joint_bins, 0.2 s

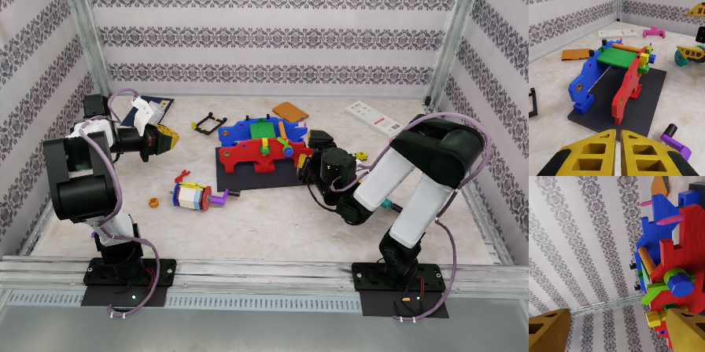R joints 52 82 11 68 36 106, 282 -105 155, 96 27 -4, -10 23 -97, 64. L joints 17 64 38 -27 70 52, 267 225 188, 49 -82 -30, -86 -51 0, 0. Camera -534 -14 820, 73 2 -69, 2 -100 0

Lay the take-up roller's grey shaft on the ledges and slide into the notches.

106 90 128 85 89 106 174 128 128 128 128 128 128 0
